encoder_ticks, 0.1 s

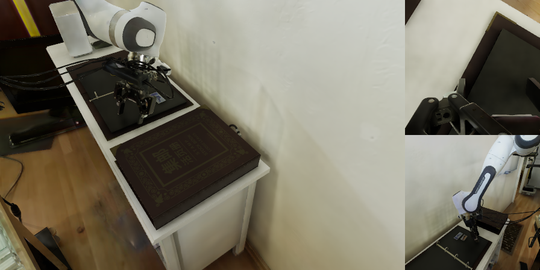R joints -9 54 14 -104 -14 129 -4, 480 57 21, -46 1 -89, -27 95 15, 76. Camera 182 -589 570, 50 52 -69, 70 -72 -3
1942,2665,2211,870,1894,3511,2002,76

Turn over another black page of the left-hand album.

1943,2671,2212,875,1894,3512,2005,76
